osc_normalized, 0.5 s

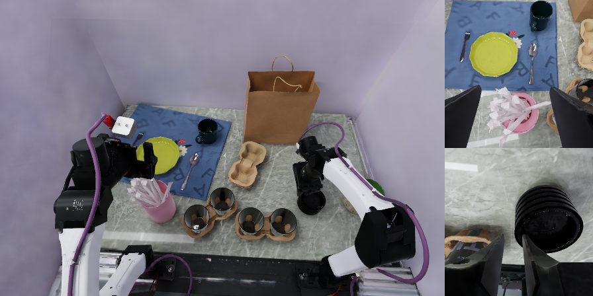R 267 -233 99, 18 2 -98, 10 -100 -1, 25. L 238 288 351, 89 -16 -44, -17 -99 1, 87. Camera -120 39 935, 56 3 -83, 5 -100 0

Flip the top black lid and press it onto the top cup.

[0.003, -0.002, 0.001, 0.005, 0.001, -0.002, 0.42, 0.000, 0.000, 0.000, 0.000, 0.000, 0.000, -1.00]
